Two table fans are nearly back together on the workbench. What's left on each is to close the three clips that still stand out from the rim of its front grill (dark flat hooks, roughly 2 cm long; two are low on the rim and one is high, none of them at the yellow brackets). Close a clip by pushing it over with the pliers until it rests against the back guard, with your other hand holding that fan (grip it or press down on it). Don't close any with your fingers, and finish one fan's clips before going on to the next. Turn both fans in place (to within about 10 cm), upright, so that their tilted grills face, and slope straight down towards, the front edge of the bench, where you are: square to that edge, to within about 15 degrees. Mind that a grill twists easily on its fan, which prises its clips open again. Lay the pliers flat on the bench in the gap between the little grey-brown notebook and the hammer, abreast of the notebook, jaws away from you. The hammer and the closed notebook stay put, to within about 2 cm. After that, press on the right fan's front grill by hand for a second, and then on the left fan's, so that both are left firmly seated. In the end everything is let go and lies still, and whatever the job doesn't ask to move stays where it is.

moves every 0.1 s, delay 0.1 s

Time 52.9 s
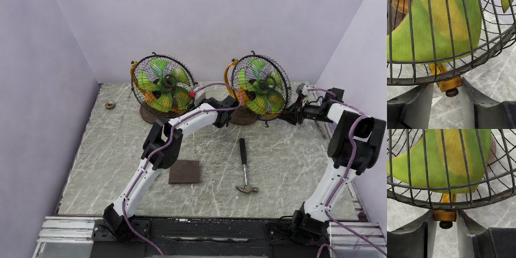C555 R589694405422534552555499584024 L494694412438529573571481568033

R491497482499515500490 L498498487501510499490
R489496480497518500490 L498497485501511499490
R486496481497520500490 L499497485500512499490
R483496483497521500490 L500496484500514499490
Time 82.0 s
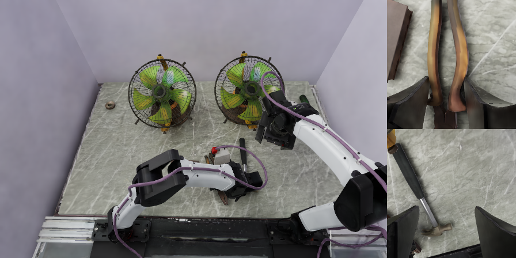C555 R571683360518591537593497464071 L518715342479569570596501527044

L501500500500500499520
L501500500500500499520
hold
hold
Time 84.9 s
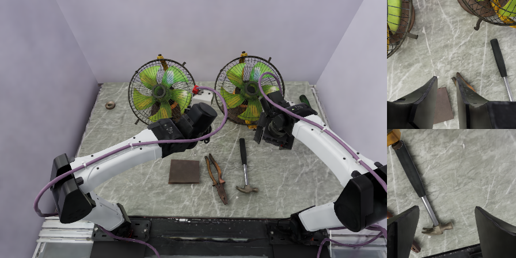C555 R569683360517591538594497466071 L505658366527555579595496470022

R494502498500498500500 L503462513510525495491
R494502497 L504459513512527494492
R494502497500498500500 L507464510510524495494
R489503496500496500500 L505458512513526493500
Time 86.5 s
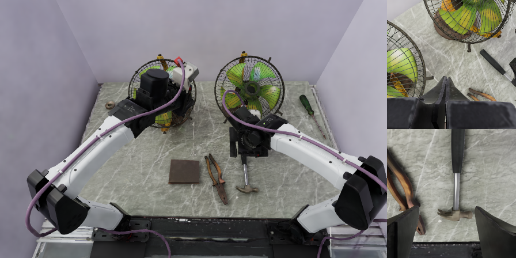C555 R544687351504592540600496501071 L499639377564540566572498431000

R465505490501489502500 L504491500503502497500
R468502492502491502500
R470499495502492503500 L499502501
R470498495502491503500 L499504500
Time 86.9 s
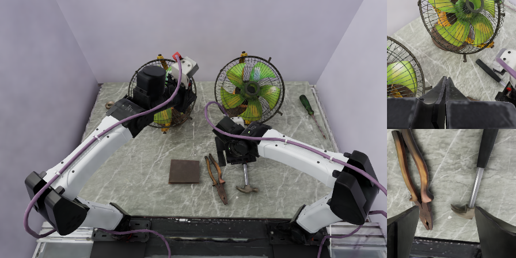C555 R534691346500592539599494514071 L501634378568533566570499429000

R471496496502492504500 L498505500
R475495498502493504500 L499505500
R478494499502494504500 L499504500
R480494499502495504500 L499504500
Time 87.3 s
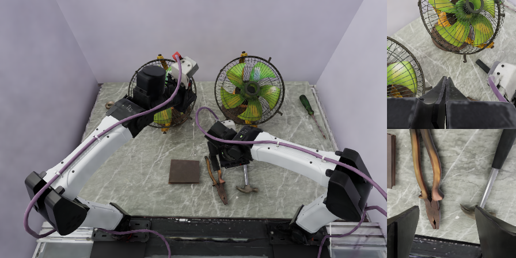C555 R528692344497592539598495521071 L501634378568533566570499429000

R481494499502495503500 L499504500
R482494499501495503500 L499504500
R481494499501494503500 L499504500
R482495499501495503500 L499504500
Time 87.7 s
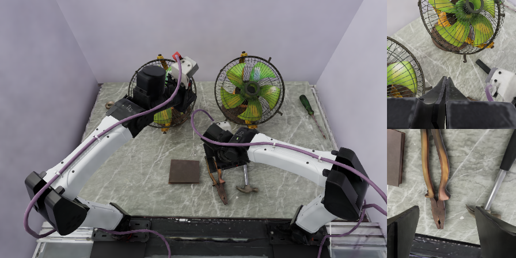C555 R525693343495592539597495524071 L501634378568533566570499429000

R485494500501495503500 L499504500
R487494500501496503500 L499504499
R489493502501497503500 L499504499
R490493502501497503500 L499504499
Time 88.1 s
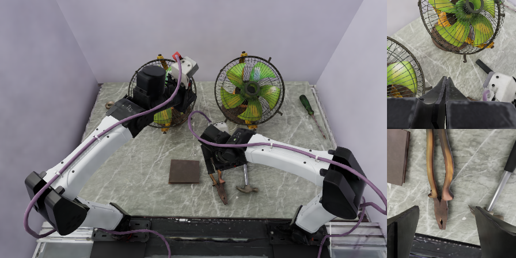C555 R523693343494592539596495526071 L501634378568533566570499429000

R490493502501497503500 L500504499
R490494501501497503500 L499504499
R491494501501498503500 L500504499
R494497500 L500503500
R497499499 L500503500
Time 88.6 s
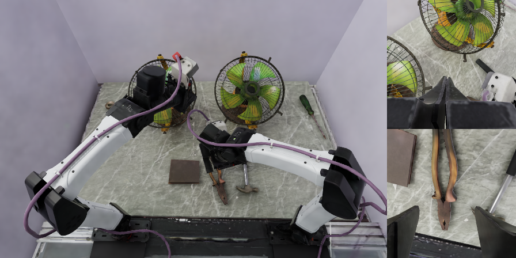C555 R521691343492591541596496528071 L501634377567534566570499429000

L500503500
L500502500
hold
hold
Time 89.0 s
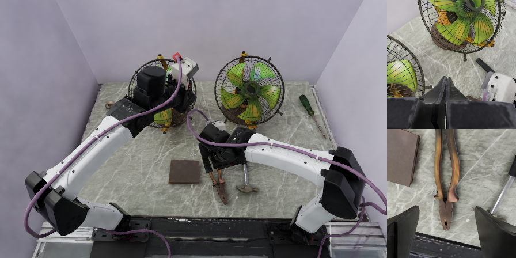C555 R521691343491591540596497528071 L500635377567534566570499429000

hold
R500504499497500499500
R500507499493500498500
R501514497486500495500
R503520495480500493500
R507525494476501490500
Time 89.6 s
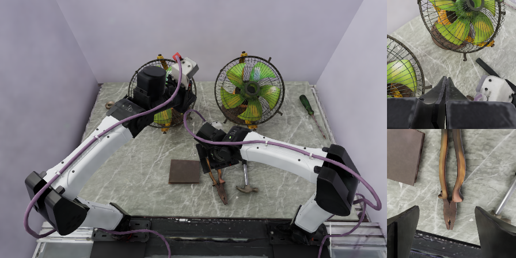C555 R518693343491593534595498530071 L500635377567534566570499429000

R511527491473501489500
R511526488471500489500
R511524486471500489500
R512525485471500490500
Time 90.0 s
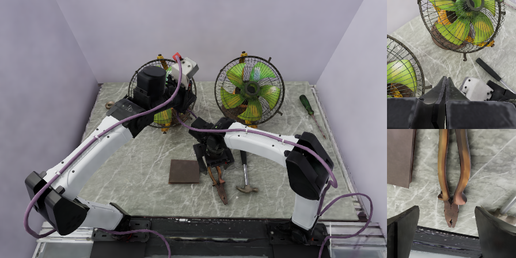C555 R517702343499599512595498530071 L500635377567534566570499429000

R512525485472500490500
R514517485478500492500
R513514487483500493500
R512509489488500495500
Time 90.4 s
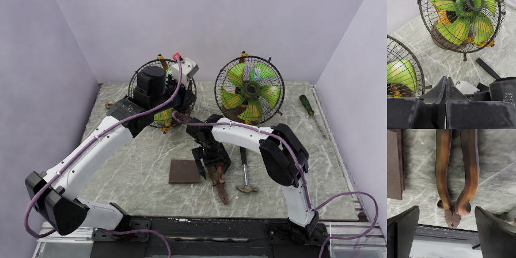C555 R517711341505599490595498530071 L500635377567534566570499429000

R510508492491501496500
R510509494492501496500
R511509495493502496500
R510508496494502497500
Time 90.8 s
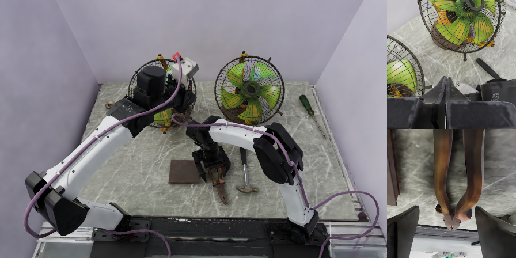C555 R518715340507599484595498532071 L500635377567534566570499429000

R510508497495502497500
R509509497495502498500
R510510496495501497500
R511509495495501497500
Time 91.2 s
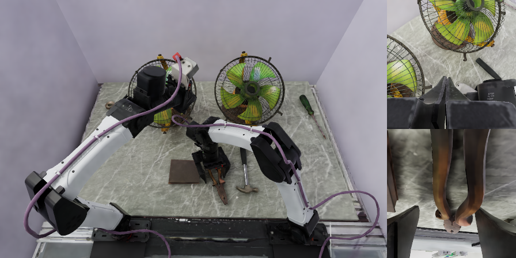C555 R518717340507598483595499531071 L500635377567534566570499429000

R512506495496501497500
R512504495496502497500
R512503495496502497500
R512503495496502497500
R512503494496502497500
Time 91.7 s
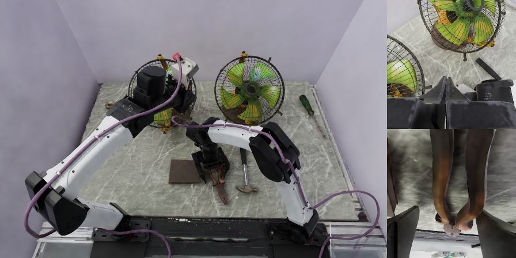C555 R518718340507598483595499532071 L500635377567534566570499429000

R511502495496502497500
R508501496497501497500
R505500496
R504500496
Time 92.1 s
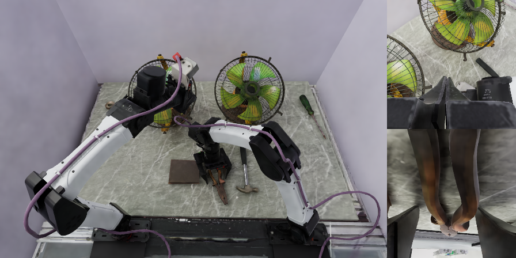C555 R519719340507598481595499530071 L500635377567534566570499429000

R504500496
R503500497499500498460
R502500498499500499460
R501500499500500499460
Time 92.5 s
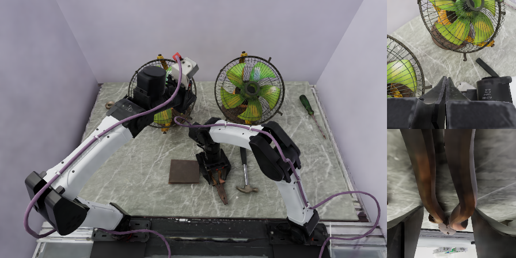C555 R520718339509597479595498530053 L500635377567534566570498429000

R499500499500500500460
R499500499500500500460
R499500499500500500460
R499491499
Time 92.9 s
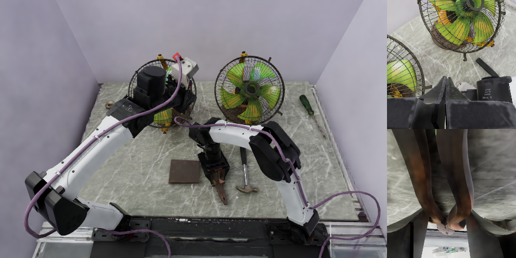C555 R521718339509597479595498530046 L500635377567534566570498429000

R499482499
R499463500
R499444500
R497439502
R497440501502500502490
R501453498
